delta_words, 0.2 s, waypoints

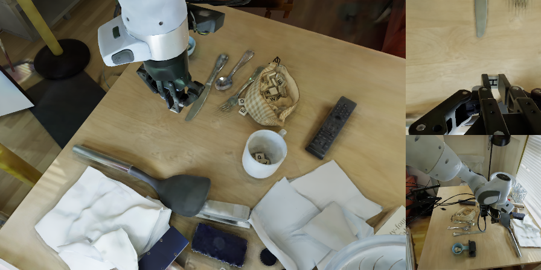R -57 463 321, 3 100 1, 89 -3 -46, 17. Camera 596, 0 88 47, 100 0 0

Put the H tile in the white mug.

R right 30 up 4 near 21 ccw 2 tipleft 2 close 16
